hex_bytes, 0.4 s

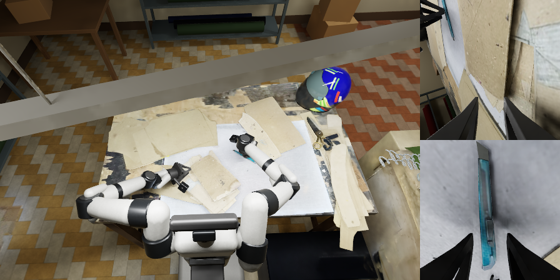R 185 1178 662, 1 100 0, 56 0 83, 35. L -138 1127 540, 67 59 45, -49 81 -33, 26. Camera 1204, -2 84 54, 100 2 0

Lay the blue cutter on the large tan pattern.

7FF7FE871803811801E55800800800800800800B7B
